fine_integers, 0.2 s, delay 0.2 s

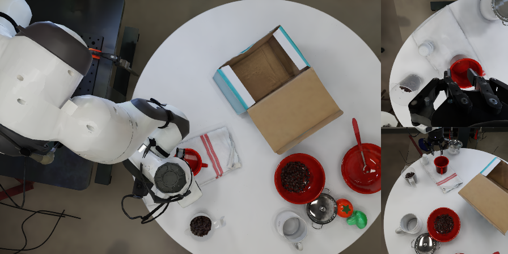R 442 -209 131, 2 -1 -100, 1 100 -1, 41. Camera 467 -125 1403, -1 4 -100, 98 18 0
44236,-20870,13074,128,31264,-162,4091

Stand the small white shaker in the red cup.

41608,-25937,13046,-70,31467,-90,5023
